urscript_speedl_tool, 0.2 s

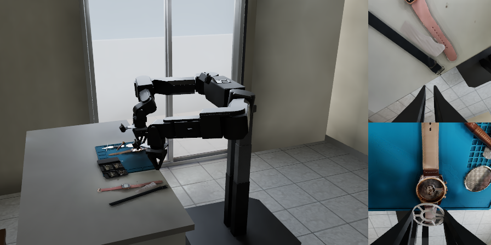R -225 755 1766, -1 100 1, -33 -1 94, 42. L -109 700 1382, 1 100 0, 28 0 96, 11. Base. Camera 805, 0 34 94, 100 0 0

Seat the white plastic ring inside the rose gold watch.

speedl(in_tool([-0.002, 0.016, 0.000, 0.02, -0.01, 0.06]), a=5) # right
rq_move(155) # right
speedl(in_tool([0.000, 0.000, 0.000, 0.00, 0.00, 0.00]), a=5) # left
rq_move(228) # left
set_base([0.000, 0.000, 0.00])
